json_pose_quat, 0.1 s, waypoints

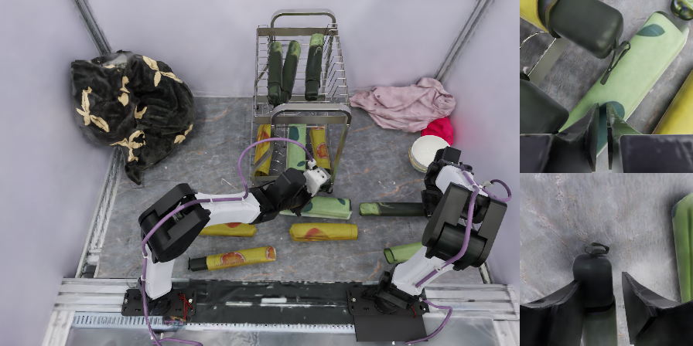R 248 -493 36, -6 -50 -87, -99 11 1, 34. L 287 -114 60, 46 -66 -59, -83 -56 -1, 8. Camera -158 12 962, 51 2 -86, 0 -100 -2
{"right": {"position": [0.248, -0.493, 0.036], "rotation": [0.196, 0.646, -0.718, 0.169], "gripper": 0.034}, "left": {"position": [0.287, -0.114, 0.060], "rotation": [0.206, 0.786, -0.420, 0.404], "gripper": 0.008}}

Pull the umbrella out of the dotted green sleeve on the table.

{"right": {"position": [0.246, -0.491, 0.023], "rotation": [0.193, 0.649, -0.718, 0.163], "gripper": 0.050}, "left": {"position": [0.282, -0.108, 0.049], "rotation": [0.193, 0.805, -0.424, 0.368], "gripper": 0.007}}
